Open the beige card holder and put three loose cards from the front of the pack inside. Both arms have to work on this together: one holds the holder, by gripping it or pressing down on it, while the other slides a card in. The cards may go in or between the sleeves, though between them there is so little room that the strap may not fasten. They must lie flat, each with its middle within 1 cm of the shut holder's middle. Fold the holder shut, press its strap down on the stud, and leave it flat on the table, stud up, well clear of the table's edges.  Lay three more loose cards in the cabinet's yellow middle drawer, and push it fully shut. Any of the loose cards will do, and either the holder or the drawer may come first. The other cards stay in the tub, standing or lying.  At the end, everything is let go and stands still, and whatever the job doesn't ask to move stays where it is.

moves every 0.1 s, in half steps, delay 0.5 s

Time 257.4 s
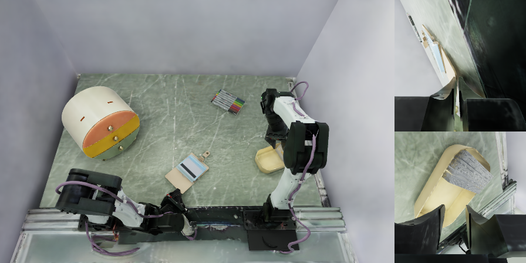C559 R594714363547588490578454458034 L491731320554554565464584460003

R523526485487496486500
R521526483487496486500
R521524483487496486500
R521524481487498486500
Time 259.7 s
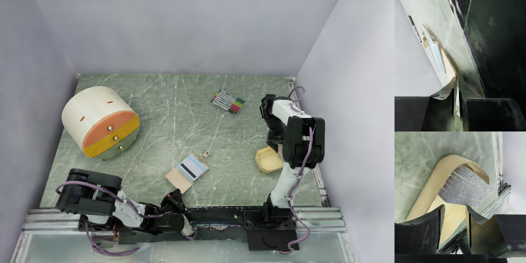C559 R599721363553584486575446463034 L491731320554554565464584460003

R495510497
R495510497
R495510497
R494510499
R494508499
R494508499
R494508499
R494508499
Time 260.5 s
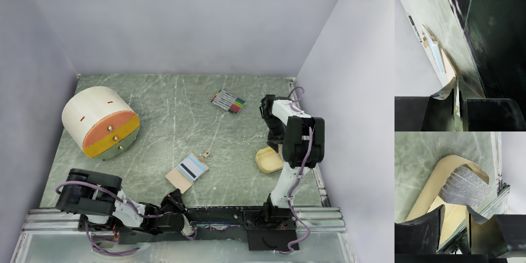C559 R599722363554583485575445463034 L491731320554554565464584460003

R487508499
R483506496
R476506495
R474506493
R472502492
R472498492499502506500
R474494493499504506500
R478488494501504506500
R481488496501504506500
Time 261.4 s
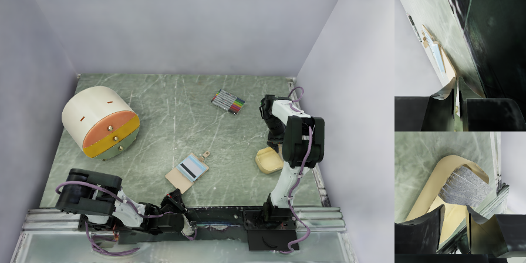C559 R600722362554583485575444464034 L491731320554554565464584460003

R483490498501502506500
R484490499501502506500
R484490499503502505500
R486490501
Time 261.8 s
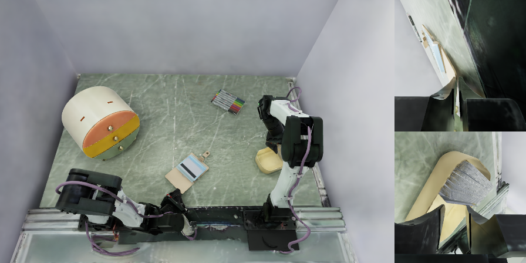C559 R598721362555582484575443465034 L491731320554554565464584460003

R486488501
R490488502
R492488502
R497488505
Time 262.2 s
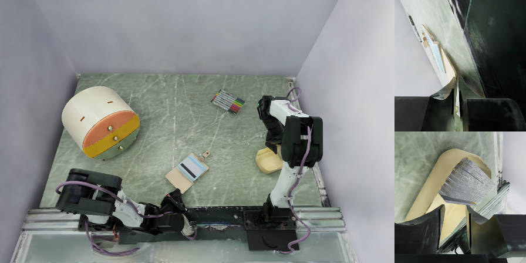C559 R598722361554582483575444465034 L491731320554554565464584460003

R499488506
R502488508
R502490508
R501492506
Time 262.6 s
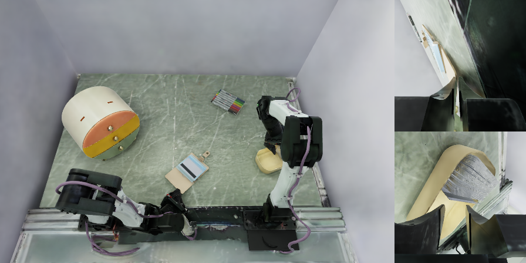C559 R596722361552583482576445464034 L491731320554554565464584460003

R503494503
hold
hold
hold
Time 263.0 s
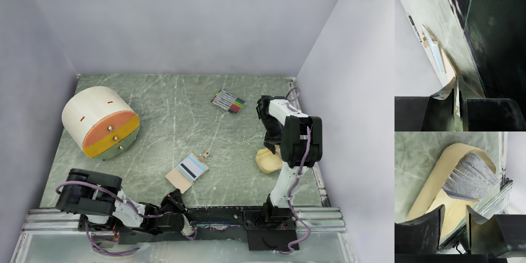C559 R596721361552584482576445464034 L491731320554554565464584460003

hold
R504496501498488502492
R509494502497478505492
R508494500496464509484
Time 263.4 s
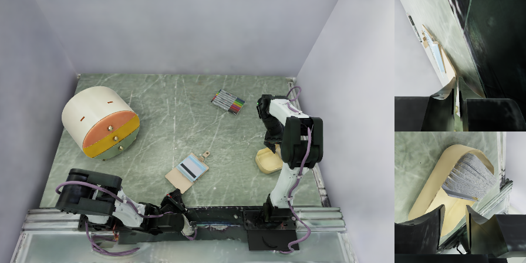C559 R596720361552584484576446463034 L491731320554554565464584460003

R508500498495456513489
R507510492491450514492
R505516495489448517500
R503520497489446517500
R504520499492446518500
R504520499492446518500
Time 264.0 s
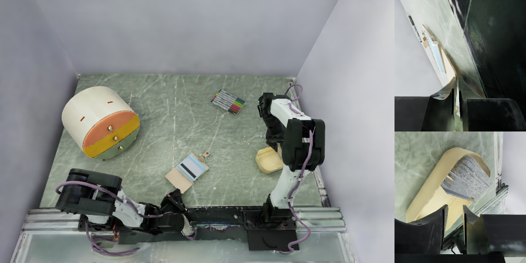C559 R596718362552585489580448470020 L491731320554554565464584460003

R506518499492446518500
R504520501492444518500
R502520502492444518500
R502522502494444518500
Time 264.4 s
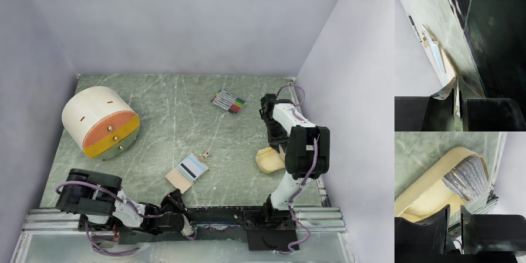C559 R596717361548588497588452492016 L491731320554554565464584460003

R502520502494444518500
R500522502495458513500
R499522504496472509500
R497524505497484507500
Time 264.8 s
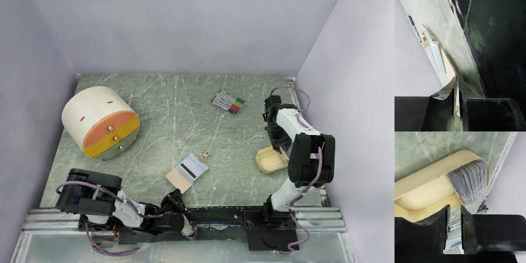C559 R597716360540591506590459515016 L491731320554554565464584460003

R498524502497490505500
R498524500497494505500
R500524498499496504500
R500522498
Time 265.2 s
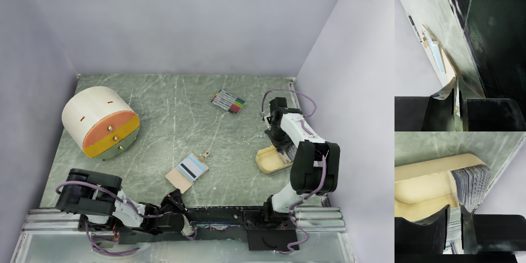C559 R598716360532594511587466535016 L491731320554554565464584460003

R500516500
R498508502
R500504502
hold
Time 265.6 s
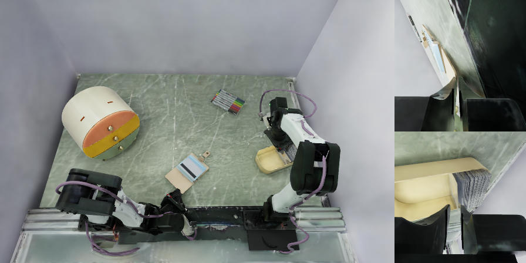C559 R597717361531594513586467539016 L491731320554554565464584460003

R501504496
R501504496
R499504496
hold
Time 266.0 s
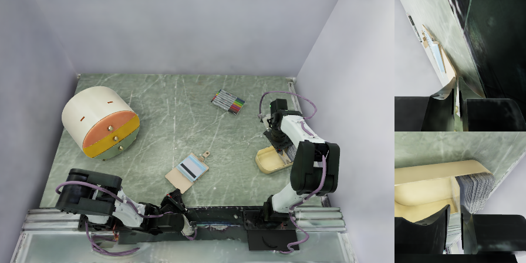C559 R597718361529595513586468540016 L491731320554554565464584460003

hold
hold
hold
R504498501
R507498503
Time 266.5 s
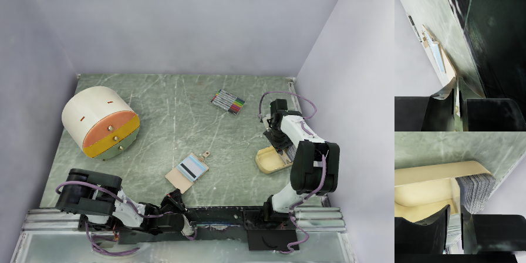C559 R597719361529595513586468540016 L491731320554554565464584460003

R507498503
R507498503
R503500503498498498500
R502506502496498499500
R502510502494498499500
R502510500
R498508500
R496508501504500499500
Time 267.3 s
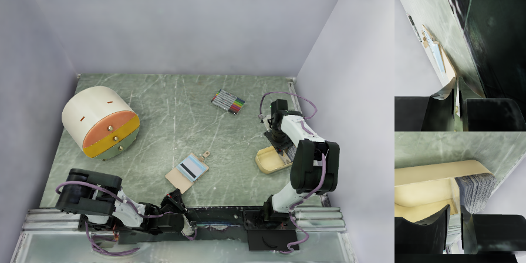C559 R598719360529595512586469540016 L491731320554554565464584460003

R494512501506502499500
R492514502508502498500
R493506508510502498500
R494500511510502498500
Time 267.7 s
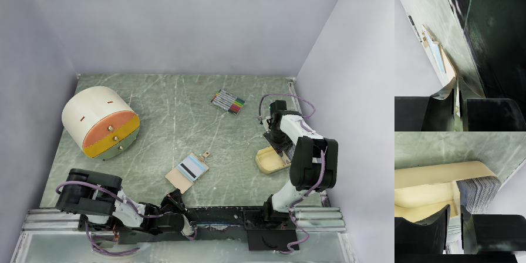C559 R598722360529595509586470541016 L491731320554554565464584460003

R495492513510502498500
R496490511508502498500
R498490509506500499500
R498490509506500499500
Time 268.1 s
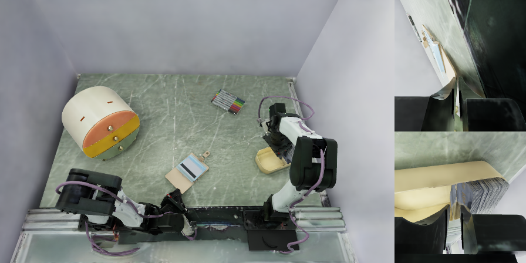C559 R598724358529595508586470541016 L491731320554554565464584460003

R498490509506500499500
R497492507
R499492506
R501492504
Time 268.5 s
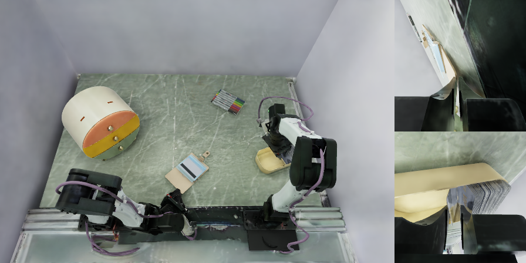C559 R597725359529595509587470540016 L491731320554554565464584460003

R502496502
hold
hold
hold
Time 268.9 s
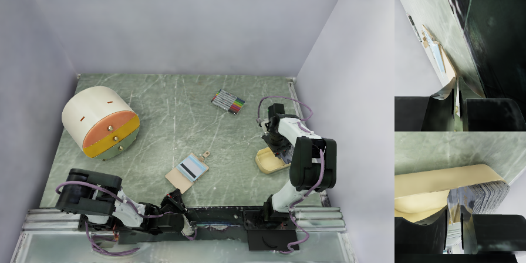C559 R597725359529595510586469540016 L491731320554554565464584460003

R502498500500500500493
R502500500500500500493
R502500500500500500490
R500500500500500500492
R500500500500500500494
R500500500
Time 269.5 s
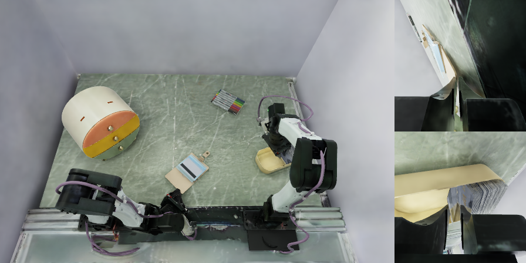C559 R597724359529595512586469539016 L491731320554554565464584460003

hold
hold
hold
hold
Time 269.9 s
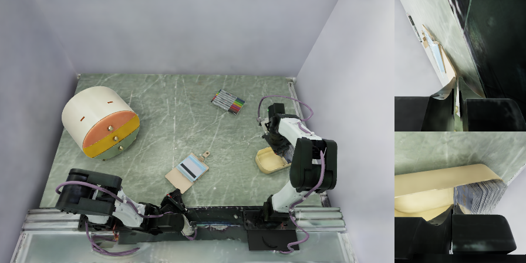C559 R597724359529595512586468539001 L491731320554554565464584460003

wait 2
R494480499
R487462499
R483434498
R481410498
R469404497497498503500
R454408487489496506500
R429440485483492514500
R412470480476490520500
R401496476471488525500
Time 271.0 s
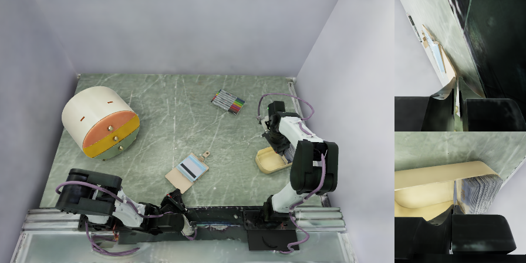C559 R596719360529595513586468539001 L491731320554554565464584460003

R418510479472492522500
R414512482472492522500
R411508484474492524500
R397504489475490526500
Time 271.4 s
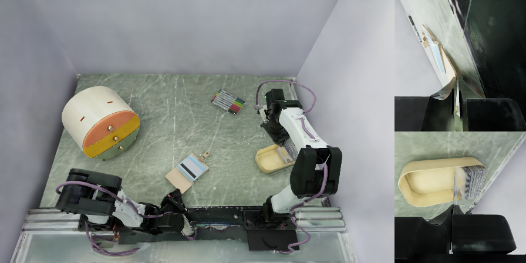C559 R589705362527595516585469542001 L491731320554554565464584460003

R414506490478492523500
R413506486476492523500
R411504484474492524500
R397504487473488526500
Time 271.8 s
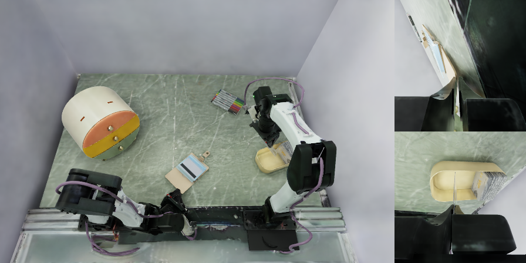C559 R577705361518598508585481550001 L491731320554554565464584460003

R412504488474490524500
R413506484474490524500
R410504483473490524500
R396502484473488526500
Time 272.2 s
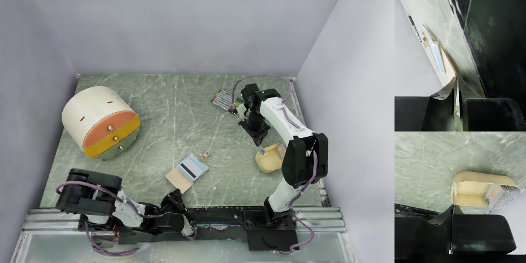C559 R565705362508600503583491556001 L491731320554554565464584460003

R411502484474490522500
R412504480472490522500
R410502481472490522500
R398502481471488525500
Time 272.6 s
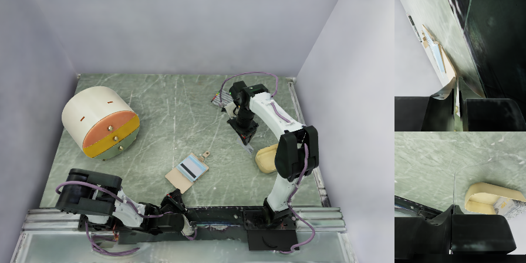C559 R553705363499600496579503561001 L491731320554554565464584460003

R411502478472490522500
R413504476469490525500
R411506476467490526500
R408506479465490528500
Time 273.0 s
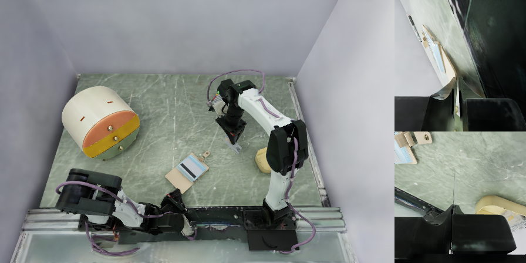C559 R540706363490599489574515566001 L491731320554554565464584460003

R418524473458488534500
R436536467451490539500
R458544466449492540500
R469542472451496539500
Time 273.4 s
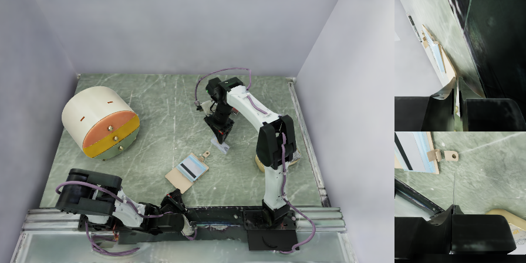C559 R527706364481596481568526568001 L491731320554554565464584460003

R479534478457498538500
R484516481467500530500
R482510475474500522500
R480508472477498517500
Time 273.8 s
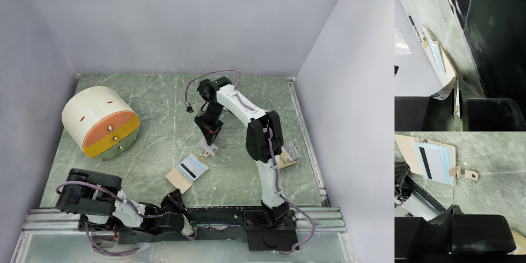C559 R517711363471590467560544567001 L491731320554554565464584460003

R481512469479500515500
R483518467478500513500
R485524468478500511500
R482524471480500511500
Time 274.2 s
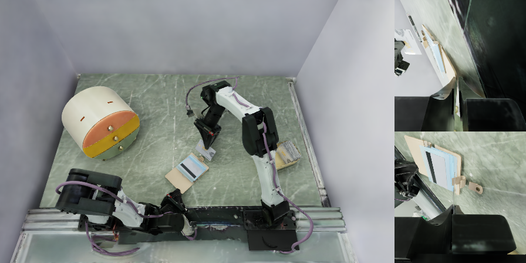C559 R515716362460580455553560560001 L491731320554554565464584460003

R482522475482500510500
R484518475482500510500
R485514477483500508500
R485512477483500508500
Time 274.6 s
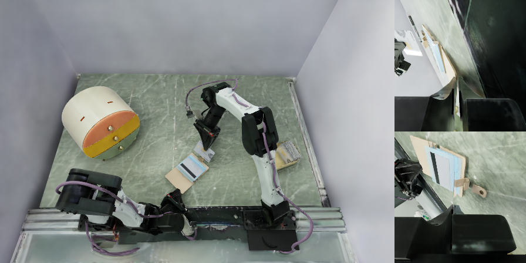C559 R514717361458577453551563558001 L491731320554554565464584460003

R487510476483500508500
R487510476483500508500
R489510478485498505500
R493504485491498504500
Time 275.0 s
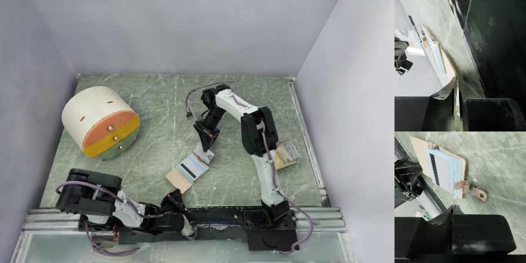C559 R513719360456576452550565557001 L491731320554554565464584460003

R496496491495500503500
R501492494
R503492495
R504492499
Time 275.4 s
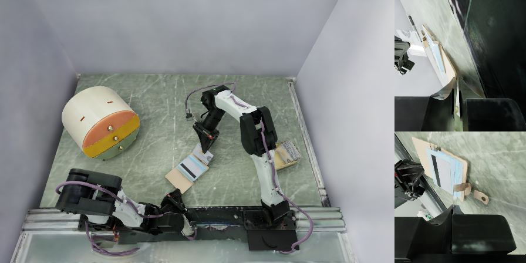C559 R512720359455573450549568555001 L491731320554554565464584460003

R504492501
R503494503
R503494503
R503494503
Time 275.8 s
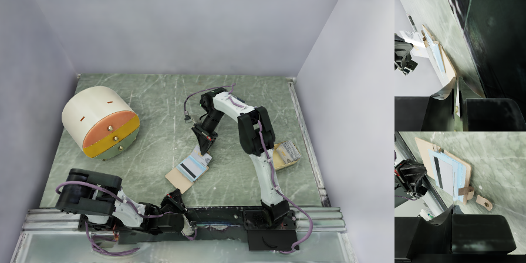C559 R511721357453571447547571553001 L491731320554554565464584460003

R501494504
R501496504
R500496502
R500496502
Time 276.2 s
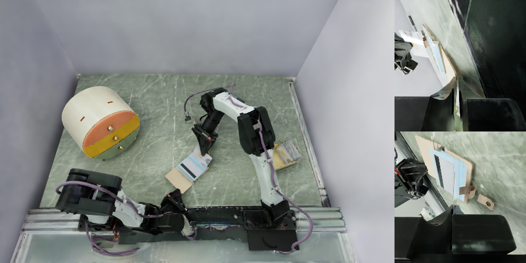C559 R511721357454570446548571552001 L491731320554554565464584460003

R500496502
R500496502
R500496502
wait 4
R493512497
R488520492
R488522492
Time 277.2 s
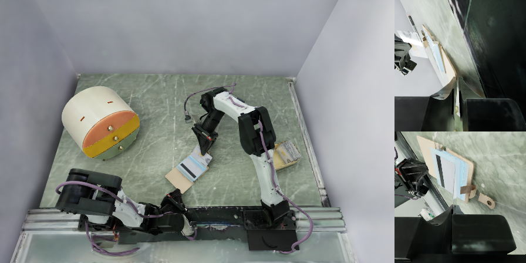C559 R511720357453571447547571552001 L491731320554554565464584460003

R489520494
R489516498500500498500
R492514500
R494516499
R494516499
R494516499
R491516496
